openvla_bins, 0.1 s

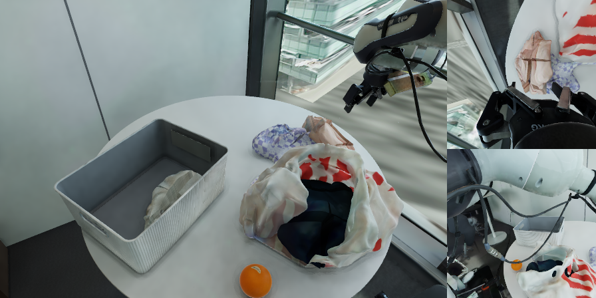R 428 -130 942, -8 61 79, -92 27 -30, 88. Camera 706, 0 -77 -64

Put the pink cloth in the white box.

127 129 128 128 128 128 253
